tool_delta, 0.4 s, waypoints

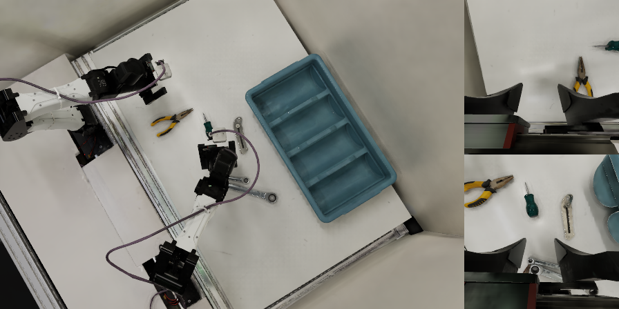R -44 1270 164, -6 69 72, 99 -2 10, 66. L -258 1241 403, 58 73 37, 40 14 -91, 85. Camera 1340, 0 99 12, 100 0 0

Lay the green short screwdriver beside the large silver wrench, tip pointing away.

R538481549522495482499
